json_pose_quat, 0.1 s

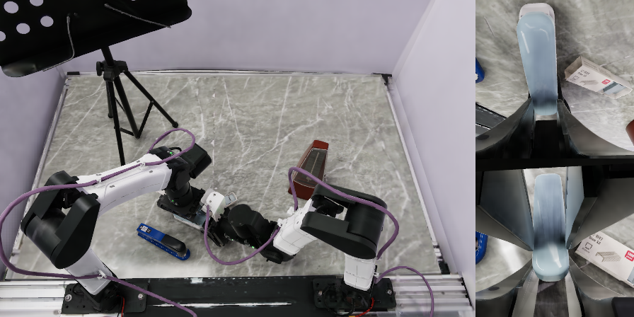R 184 67 19, 44 80 -41, 88 -47 1, 29. L 193 88 56, 1 -4 -100, 89 -45 3, 26. Camera -183 8 952, 53 -3 -85, -2 -100 2
{"right": {"position": [0.184, 0.067, 0.019], "rotation": [0.277, -0.719, -0.432, -0.469], "gripper": 0.029}, "left": {"position": [0.193, 0.088, 0.056], "rotation": [0.019, 0.853, 0.522, -0.005], "gripper": 0.026}}

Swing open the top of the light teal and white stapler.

{"right": {"position": [0.180, 0.068, 0.019], "rotation": [0.284, -0.718, -0.434, -0.464], "gripper": 0.015}, "left": {"position": [0.191, 0.094, 0.042], "rotation": [0.002, 0.851, 0.525, 0.000], "gripper": 0.013}}
